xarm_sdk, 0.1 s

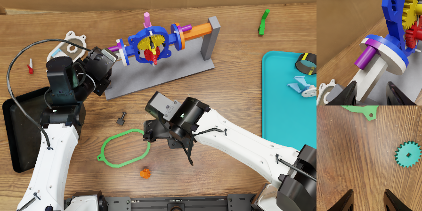R 210 1 128, 10 5 -99, 99 3 10, 32. L 398 202 239, 81 -34 -47, -53 -76 -37, 31. Camera 30 42 908, 33 2 -94, -2 -100 -2
right.set_servo_cartesian([210.2, 1.2, 127.7, 174.0, -2.8, 92.0])
right.set_gripper_position(291)
left.set_servo_cartesian([398.3, 202.1, 238.5, -142.1, -53.4, -66.8])
left.set_gripper_position(282)

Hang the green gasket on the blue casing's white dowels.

right.set_servo_cartesian([187.6, 74.4, 112.3, 177.2, -1.6, 101.7])
left.set_servo_cartesian([402.8, 206.5, 245.1, -142.8, -60.8, -78.8])
left.set_gripper_position(290)
